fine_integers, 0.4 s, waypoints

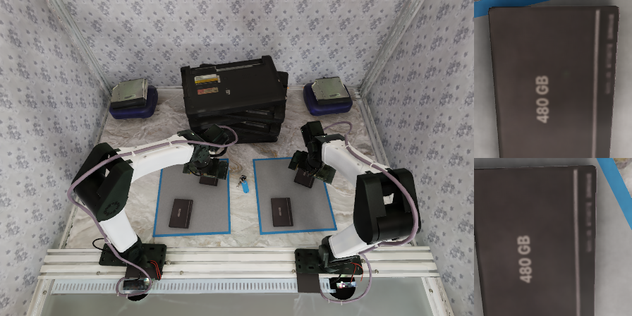R 288 -271 55, 18 -11 -98, -41 -91 3, 92. L 279 92 55, 19 -2 -98, -13 -99 -1, 93. Camera -121 -32 853, 50 2 -87, 3 -100 -1
28829,-27117,5499,29885,-6306,3048,9238,27879,9171,5522,31156,-2123,2954,9263

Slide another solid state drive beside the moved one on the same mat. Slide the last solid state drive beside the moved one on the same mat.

29891,-26778,5645,30200,-5889,3461,9300,28986,8823,5737,31079,-2225,3493,9300
